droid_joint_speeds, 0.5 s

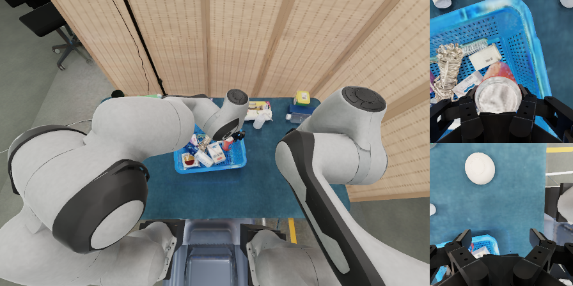R joints 1 -41 0 -153 0 111 45, 325 -248 313, -2 0 -100, -100 -1 2, 85. L joints -3 18 -30 -125 15 140 -82, 470 -52 124, 0 1 -100, -11 -99 -1, 53. Camera 134 -1 871, 38 2 -92, 6 -100 1

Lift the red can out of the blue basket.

[0.00, 0.00, 0.00, 0.00, 0.00, 0.00, 0.00, 0.00, 0.05, -0.35, -0.07, 0.10, -0.30, -0.39, 0.21, 0.38]
